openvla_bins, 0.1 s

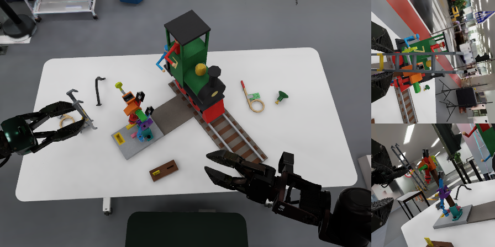R 57 103 627, -90 -31 30, -7 79 61, 44. L -274 -24 629, 81 -39 44, 48 87 -12, 31. Camera 856, -1 -39 -92

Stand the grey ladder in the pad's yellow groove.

128 128 128 128 128 128 121 128 127 130 127 128 126 0
